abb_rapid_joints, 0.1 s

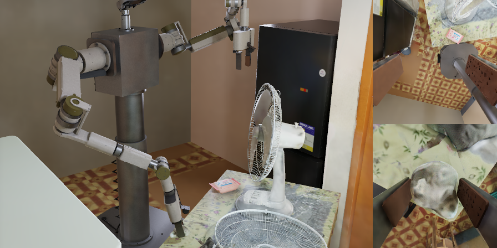R joints -34 52 -74 67 49 4, 501 -290 69, 19 15 -97, 62 -78 0, 60. L joints -30 38 -106 -114 108 -56, 411 375 598, 2 2 -100, -2 -100 -2, 84. Camera 1333 -1477 1042, -53 78 -34, 83 56 0
T_ROB_R: MoveAbsJ [-34.3,52.1,-74.3,66.7,49.1,4.4], vmax, fine, tool0;
T_ROB_R: g_MoveTo 59.9;
T_ROB_L: MoveAbsJ [-30.4,37.5,-106.0,-113.6,107.5,-55.8], vmax, fine, tool0;
T_ROB_L: g_MoveTo 83.9;

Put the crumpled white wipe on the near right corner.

T_ROB_R: MoveAbsJ [-35.9,47.4,-76.0,65.4,46.9,9.8], vmax, fine, tool0;
T_ROB_R: g_MoveTo 56.2;
